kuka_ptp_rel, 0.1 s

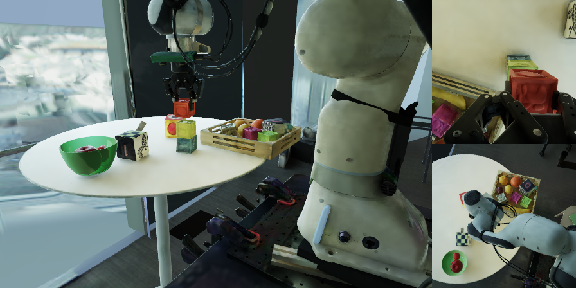R joints -17 15 -1 -118 1 133 53, 558 -180 161, 0 0 -100, 94 34 0, 49. Camera -82 476 325, 58 -75 -31, -79 -61 0

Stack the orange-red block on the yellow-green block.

PTP_REL {A1 -0.26, A2 0.10, A3 0.25, A4 0.06, A5 0.07, A6 0.01, A7 -0.10}
GRIP(8.6)
